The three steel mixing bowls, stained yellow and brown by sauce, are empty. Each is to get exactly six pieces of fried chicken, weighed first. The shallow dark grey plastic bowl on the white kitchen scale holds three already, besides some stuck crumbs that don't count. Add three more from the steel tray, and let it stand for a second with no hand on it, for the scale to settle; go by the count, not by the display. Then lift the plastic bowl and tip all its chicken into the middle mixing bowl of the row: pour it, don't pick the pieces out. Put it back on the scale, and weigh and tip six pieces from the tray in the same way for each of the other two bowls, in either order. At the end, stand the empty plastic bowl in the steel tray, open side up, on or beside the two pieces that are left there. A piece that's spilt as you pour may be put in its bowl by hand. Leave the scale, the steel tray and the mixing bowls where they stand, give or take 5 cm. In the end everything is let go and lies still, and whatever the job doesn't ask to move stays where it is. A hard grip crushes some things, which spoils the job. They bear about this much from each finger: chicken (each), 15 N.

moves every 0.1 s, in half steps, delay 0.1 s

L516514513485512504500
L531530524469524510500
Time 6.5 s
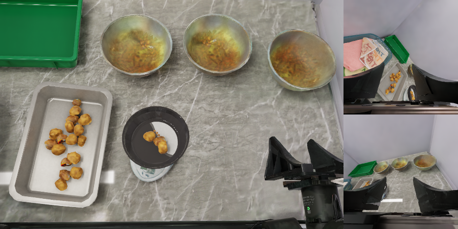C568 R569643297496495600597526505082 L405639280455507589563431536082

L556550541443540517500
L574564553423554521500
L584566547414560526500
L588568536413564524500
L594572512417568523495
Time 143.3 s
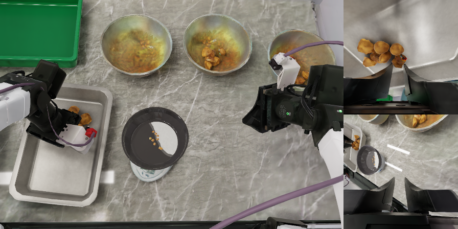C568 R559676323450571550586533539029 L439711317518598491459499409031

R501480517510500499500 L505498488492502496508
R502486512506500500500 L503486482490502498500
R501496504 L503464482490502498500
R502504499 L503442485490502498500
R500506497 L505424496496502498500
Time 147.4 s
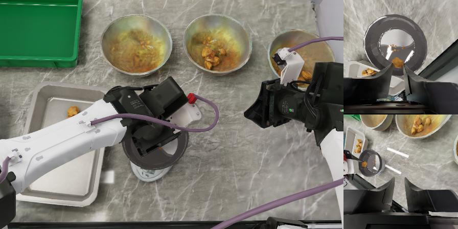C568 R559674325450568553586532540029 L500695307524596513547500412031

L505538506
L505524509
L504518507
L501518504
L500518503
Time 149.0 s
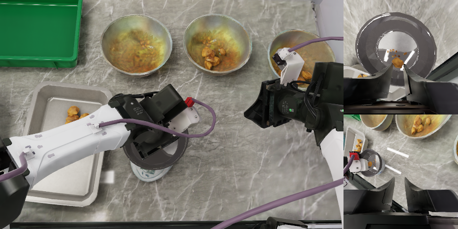C568 R559674325450568553586532540029 L501700308525596515549501413033

L461410488492506509510
L451368497495512507500
L406386509497518505500
L364412516498524504500
L326454517497524505495
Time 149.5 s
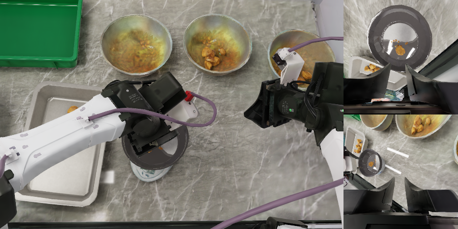C568 R559674325450568553586532540029 L494688309520597512546501411044

L313490512495526510495
L325522507494526508495
L339538508495526507500
L363548506497522503500
L387550509500518497500
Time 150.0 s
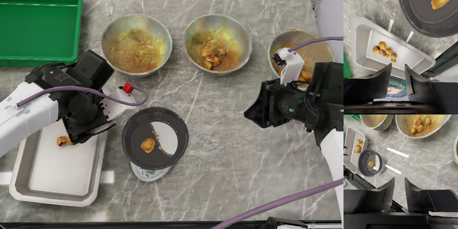C568 R559674325450568553586532540029 L456692312512599505542500409038

L424538507502512493500
L450526503502508493500
L480506504505508490500
L497494503506508492500
L504486502505508490500
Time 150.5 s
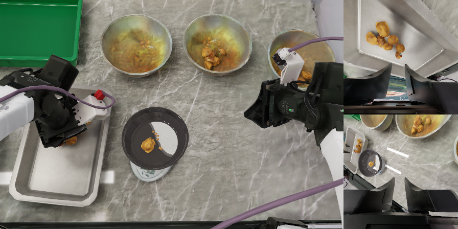C568 R559674325450568553586532540029 L444700312511599503540498409038

L503484500504506492500
L503484497504506492500
L502484499502504493500
L500486497503504495500
L499492496
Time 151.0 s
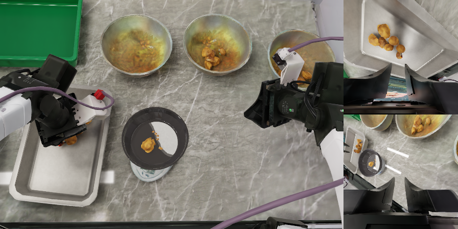C568 R559674325450568553586532540029 L445699313514599505538499408038

L499498496
L498502494
L498504494
L498504494
L498504494
L497502497
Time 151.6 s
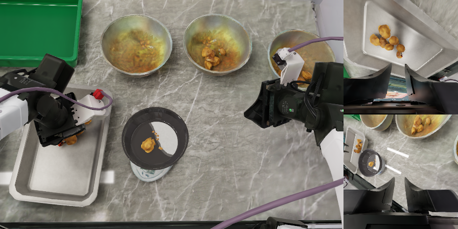C568 R559674325450568553586532540029 L445698313515599506537499407038

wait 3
L502514506502498499500
L505528509504498499500
L504544507
L505552509
L505550512
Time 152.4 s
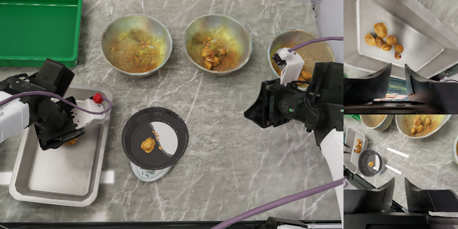C568 R559674325450568553586532540029 L444702311515599504537499407038

L506548513503498497500
L504540515
L504534515502498499500
L505528512
L506526510
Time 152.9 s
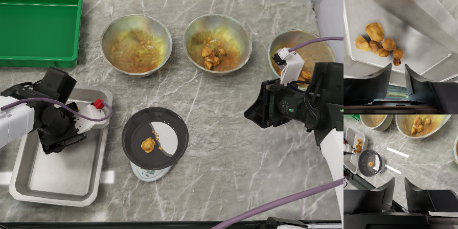C568 R559674325450568553586532540029 L444709311515599504537498407038

L505524509
L504522507
L505520506
L505518506
L505516506500500500495
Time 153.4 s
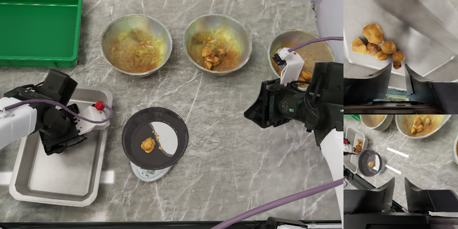C568 R559674325450568553586532540029 L444711311515599504537498407038

L505514506500500500495
L504514505500500500495
L503514503500500500495
L504514502500500500495
L504514502497500500495
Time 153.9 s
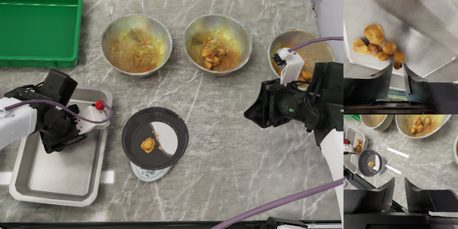C568 R559674325450568553586532540029 L444711311515599505537499407030

L504514502497498500495
L504514502498500501495
L504514502498500501495
L503514503498500501495
L504514502498500501495
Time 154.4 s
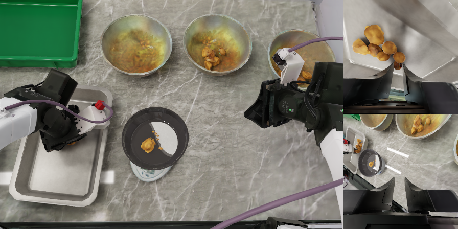C568 R559674325450568553586532540029 L444711311515599505537499407025

L501514502498500501495
L501514502498500501495
L501514502498500501495
L501514502498500501495
L501514502498500501495
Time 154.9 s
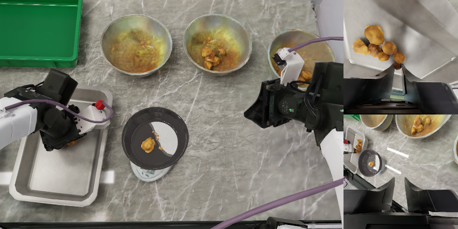C568 R559674325450568553586532540029 L445711311515599505538499407018

L501514502498500501495
L501514502498500501495
L501514502498500501495
L501514502498500501495
L499500496496500501508
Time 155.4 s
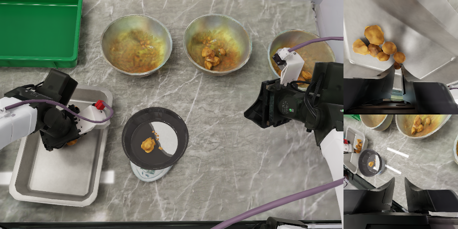C568 R559674325450568553586532540029 L445711311516599505538499407016

L497488490494500502500
L498466488493500504500
L497444490494500502500
L501426502498500501500
L507412518507500496500
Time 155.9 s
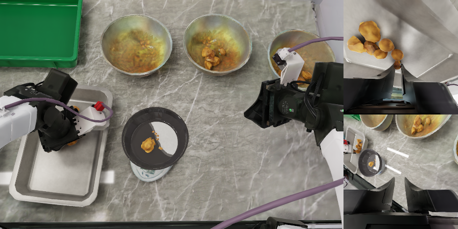C568 R559674325450568553586532540029 L444708310514599501538495407016

L508426519510500497500
L506444510509500498500
L504464505
L504472505
L505472509506500498500
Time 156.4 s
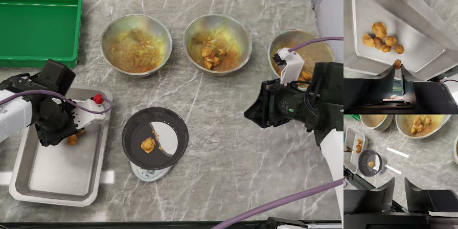C568 R559674325450568553586532540029 L444702311514599502538497407016

L506472510507500496500
L506474510507500496500
L505480509506500498500
L504490505
hold
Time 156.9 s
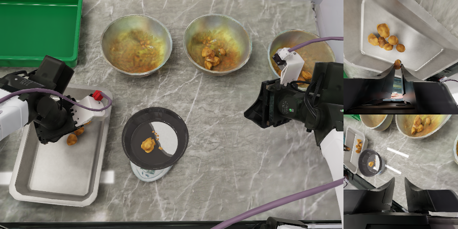C568 R559674325450568553586532540029 L445699313516599506538499407016

L500504497
L500504497
L499504498
L499504498
L499504498
L500504497
L500504497
L500504497
L499504496
L511486488496496501500
L522468479493490504500
L564436480494488502500
L598410485500484500500
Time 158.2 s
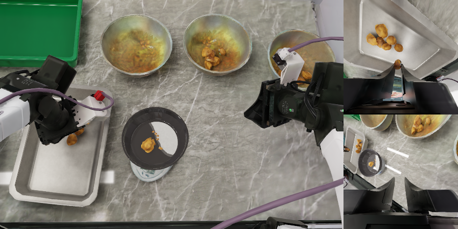C568 R559674325450568553586532540029 L448696310515599502539496408016

L633412492505482496500
L644430490505476496500
L647464488503472497500
L650480488503470497500
L655486491506470495500
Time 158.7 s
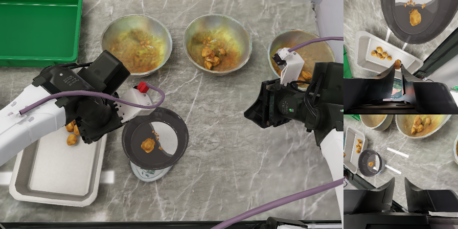C568 R559674325450568553586532540029 L478682307520598508543498410016

L661486497509470492500
L659506504512472490500
L653526507512476487500
L617560511511482491500
L591580517511486491500
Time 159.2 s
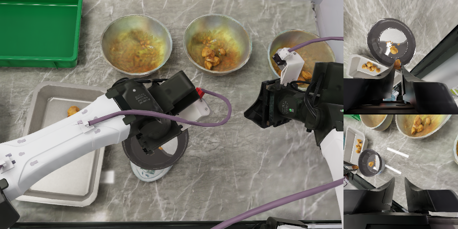C568 R559674325450568553586532540029 L507684303524597511551498414016

L558582522510490494500
L534580524510492494500
L514570517507496499500
L508560512507496502500
L509538513506498500500
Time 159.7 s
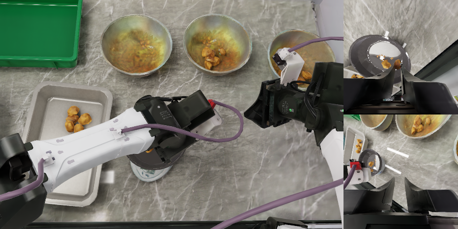C568 R559674325450568553586532540029 L512696303524596512553498415015

L509526513507498499500
L506520513506498500500
L505518512506498500500
L502518512507498502500
L502518512507498502500
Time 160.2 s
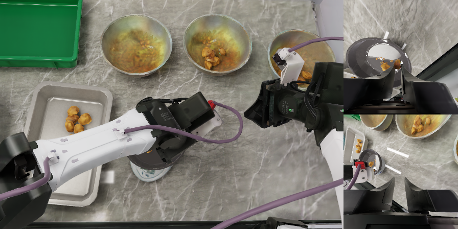C568 R559674325450568553586532540029 L513697304525596513554498416015

L501518510
L501514507
L503506503
hold
hold
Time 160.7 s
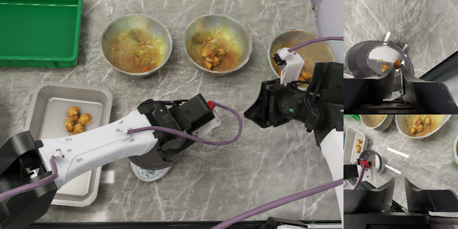C568 R559674325450568553586532540029 L513700305524596516554501416015

hold
hold
hold
L485474495495500504514
L471448491494500508513
L442406497492488506510
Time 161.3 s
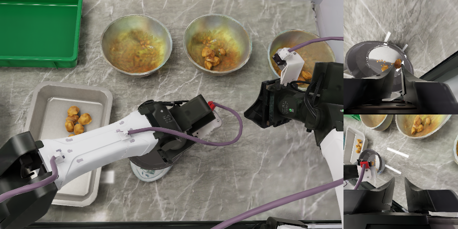C568 R559674325450568553586532540029 L513700305522596516554501416023

L424362507494478502500
L385376522496458498512
L351398535496442495512
L321446534494432500509
L309490526490430506500
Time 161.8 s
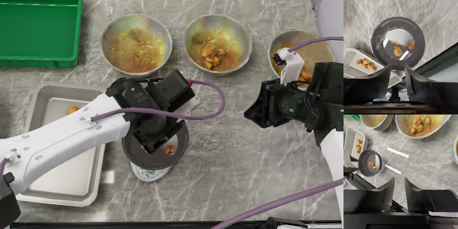C568 R559674325450568553586532540029 L497685308519597517569499428039

L315526523488440508500
L325540525491450505500
L349548523497464503500
L375550525502478499500
L414540516505492496500
